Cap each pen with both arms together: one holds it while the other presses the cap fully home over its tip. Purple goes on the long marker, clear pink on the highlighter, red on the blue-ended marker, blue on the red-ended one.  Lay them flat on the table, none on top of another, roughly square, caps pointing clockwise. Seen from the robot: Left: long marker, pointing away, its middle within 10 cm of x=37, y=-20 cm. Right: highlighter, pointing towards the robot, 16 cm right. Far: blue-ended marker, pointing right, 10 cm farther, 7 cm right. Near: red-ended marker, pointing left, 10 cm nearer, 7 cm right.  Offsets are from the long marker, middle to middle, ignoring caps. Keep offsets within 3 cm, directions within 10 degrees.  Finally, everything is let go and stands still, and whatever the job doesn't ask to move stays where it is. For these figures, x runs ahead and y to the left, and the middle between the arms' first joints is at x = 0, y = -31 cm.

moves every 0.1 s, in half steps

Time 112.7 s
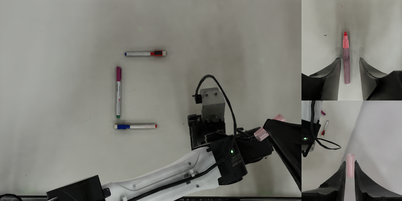C579 R536591258418547531467415541012 L534684262496589546599497514028

L489518496499500507500
L489518496499500507500
L489518496501500506500
L489514496
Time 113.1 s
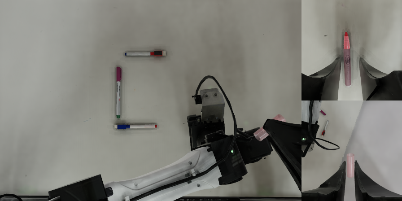C579 R536591258418547531467415541012 L534686262495589546599499514028

L492508497
hold
L496504500
L497506499
L496508500
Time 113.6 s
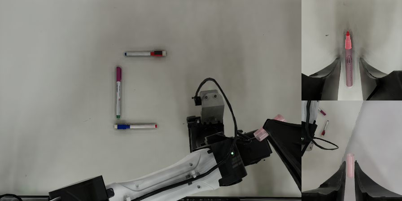C579 R536591258418547531467415541012 L533686262494588547599500513028

L497510499
L497510499
L496510500
L497510499
L497510499
L496510500
L496510500
L497510499
L497510499
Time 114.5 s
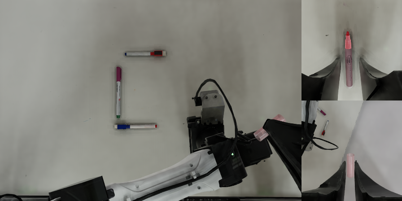C579 R536591258418547531467415541012 L533686262494588548599500513028

L496510500496498500472
L496510500496498500472
L495510498496500502483
L494510496494500502491
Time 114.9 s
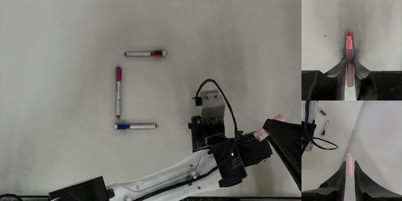C579 R536591258418547531467415541012 L534686262495588548599499513010

L493510494494500502491
L492510497494500502491
L493510494
L493510494
L493502494
L493494494
L491470495494502502491
L490444498492502501491
R499506503 L469424505480514500491
R496510506 L455408513468526496491
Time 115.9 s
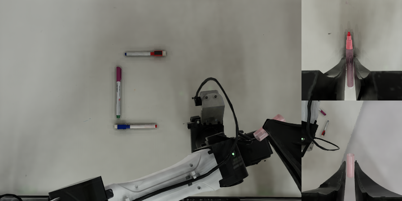C579 R536591258418548531466415541012 L532685261493589545599502511010

R486540523 L424392531453550483491
R476564541 L397374545443568470491
R464604568 L386364549450588450491
R455620592504504500490 L401362549462604427491
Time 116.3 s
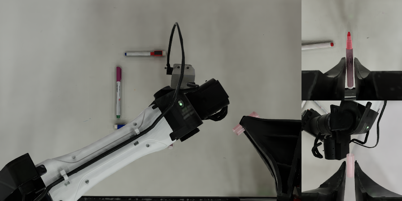C579 R532606261418550526463418543012 L511673269505598519600496491010

R448630612507506501490 L415372539484616413491
R444628622512508503490 L427378534504622404491
R441628630514508507490 L460392533521608408491
R439626631517508508490 L485400535531592417491
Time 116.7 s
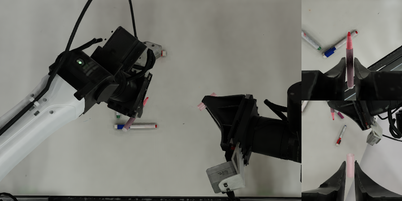C579 R524634275419554523461421547012 L493662276542591502581463455010

R441610626519508509490 L522420530529568435491
R442592619523508512490 L542434521523548453491
R447556593523506514490 L545444513517532464491
R451530567521506513490 L541448515514522472491
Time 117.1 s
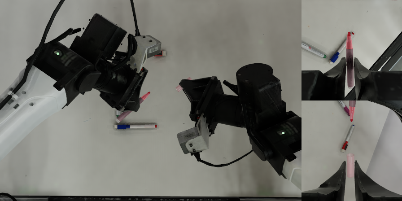C579 R516655288419554525461420546012 L493659279555583498565455439010

R459494537518506512490 L538452516513516475491
R465478520516506511490 L533456516510514478491
R478480510509506507490 L532460512508512479491
R490488507504506505490 L529460511508510479491
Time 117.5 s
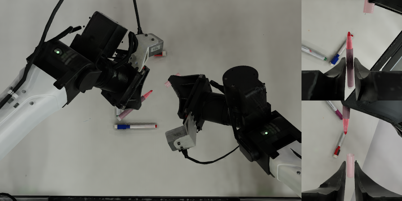C579 R511655290417549528464416541012 L494658279557582498563455437010

R497492508502508504490 L528460510508510479491
R501492508502506504490 L526462509507510482491
R501494508500506504490 L520468506507508486491
R503492507 L512480502503504492491
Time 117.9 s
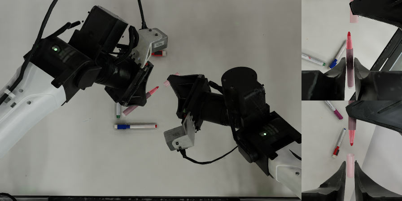C579 R510654290417548529465416541012 L498654281562578498557453433010

R503494507 L504492498
R502494506
R502496506
R502496504
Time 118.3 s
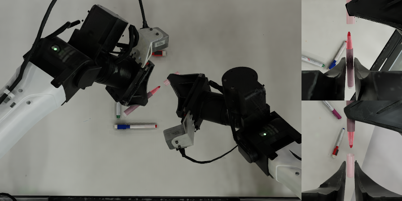C579 R510654290417548530466415541012 L498653281563577498556452433010

R503498501
R503498501
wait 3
R497498499
R495498498
R492498497502496499490
R490498498
R490498498
R488498498
R490498498
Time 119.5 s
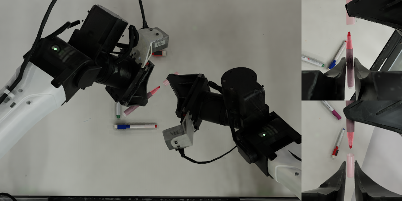C579 R510654290417547530466415541012 L498653281563577498556452433010

R491498500
R494498501
R494498501
R494498501
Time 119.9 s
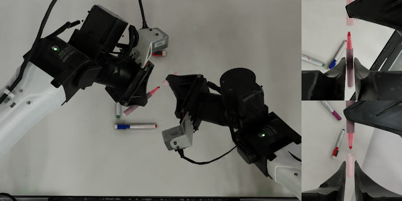C579 R509654290417548530466415541012 L498653281563578498557452433010

R496498502
R497498503
R498498505
R497498503
R499498503
R499498503
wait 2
R499498503
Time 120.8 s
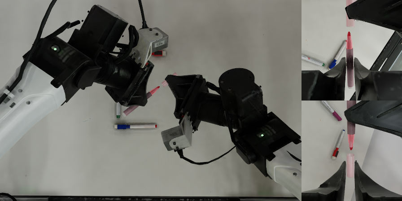C579 R509654290417548530466415541012 L498653281563578498557452433010

R499496503
R499496503
R499496503
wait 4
R497500497499498498490
R494500496
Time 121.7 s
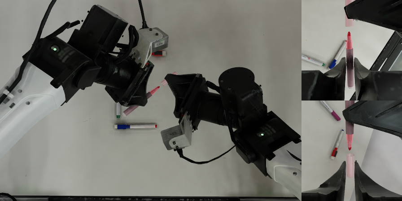C579 R509654290417547530466415540012 L498653281563578498557452433010

R487502490497494499490
R484506483497494499490
R478510475495494498490
R471508469
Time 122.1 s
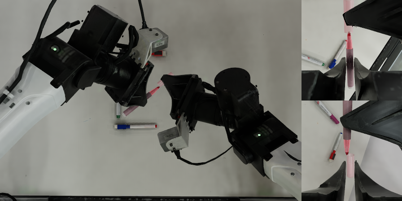C579 R506653289417547529465415539012 L497653280562578497557452433010

R470508467
R470506465 L504500505
R463504451490488507490 L521486528514500487491
R462504438484480509490 L535472550526500480491
